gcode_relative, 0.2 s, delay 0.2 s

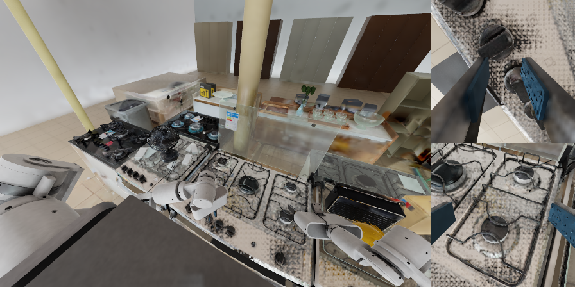R 515 -144 168, 70 32 -64, 41 -91 0, 94. L 345 212 62, 7 1 -100, 86 -51 6, 30. Base. Head 28 38. Camera 49 25 770, 70 38 -60, 48 -88 0

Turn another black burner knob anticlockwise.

T2 G91 G1 X0.4 Y11.8 Z-1.0 A0.6 B-0.1 C-5.5 S29.8
